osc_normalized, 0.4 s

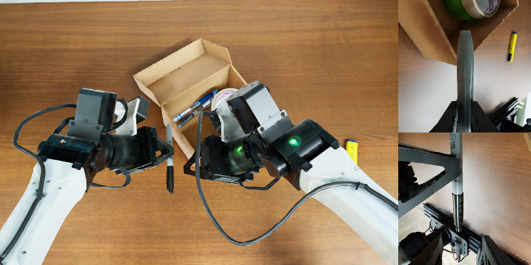R 229 24 202, -1 70 -72, 1 -72 -70, 32. L 278 79 165, 20 -69 -70, 3 -71 70, 10. Camera 30 33 916, 36 -2 -93, -3 -100 1

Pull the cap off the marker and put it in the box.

[-0.025, 0.083, -0.086, 0.005, 0.002, 0.017, -0.02, 0.001, 0.000, 0.002, -0.003, 0.003, 0.002, 1.00]
